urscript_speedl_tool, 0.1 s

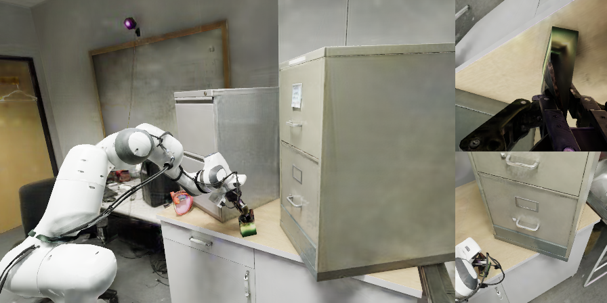R 58 567 1044, 43 90 3, -37 15 92, 20. Camera 659, -1 23 97, 100 5 0

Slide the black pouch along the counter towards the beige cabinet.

speedl(in_tool([0.000, 0.000, 0.000, 0.00, 0.00, 0.00]), a=5)
rq_move(255)
